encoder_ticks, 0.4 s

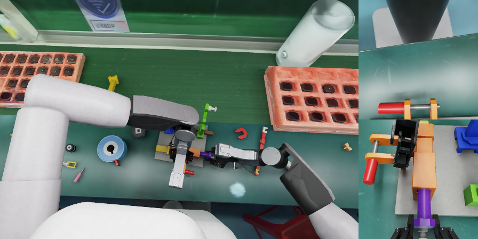R joints -17 61 -17 -109 14 7 51, 262 -154 46, 9 71 -70, 99 -13 0, 26. L joints -92 3 123 -92 -9 -17 -60, 238 -35 69, -26 3 -97, 13 99 0, 46. Camera 142 -32 841, 33 1 -94, 4 -100 0
1851,2741,1852,804,2207,2123,2624,26,996,2087,3450,1000,1946,1852,1367,46

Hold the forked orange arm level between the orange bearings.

1853,2738,1850,803,2205,2125,2624,10,996,2087,3450,1000,1946,1852,1367,34
